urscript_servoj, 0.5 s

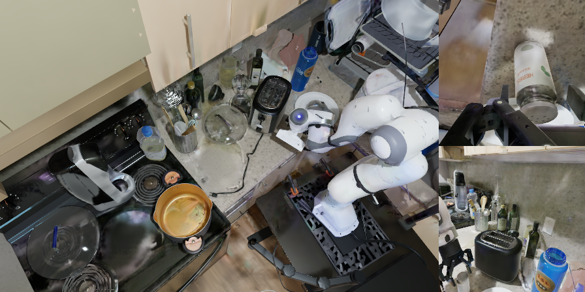R joints 5 -14 -8 -165 -62 151 116, 371 -54 35, 19 -39 -90, 91 42 1, 68. Camera -120 665 1344, 40 -22 -89, -47 -88 1
servoj([0.0842, -0.2476, -0.1320, -2.8799, -1.0771, 2.6303, 2.0248])
rq_move(58)

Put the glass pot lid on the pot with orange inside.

servoj([0.3559, -0.5286, -0.0177, -2.8087, -0.6509, 2.2776, 1.7527])
rq_move(120)
